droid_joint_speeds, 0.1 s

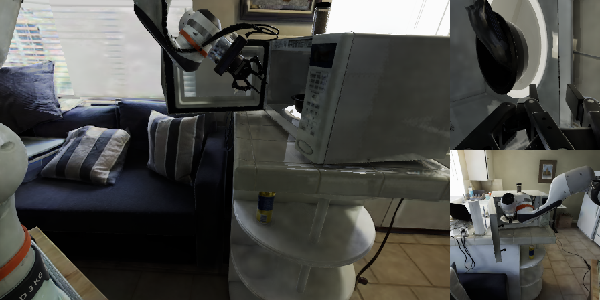R joints 16 31 -7 -85 -58 126 6, 792 -1 731, 46 -65 -60, -37 48 -80, 36. Camera 22 -376 863, 75 51 -43, 58 -82 3

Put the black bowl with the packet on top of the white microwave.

[-0.07, 0.12, -0.02, 0.14, 0.02, 0.02, -0.05, 0.58]
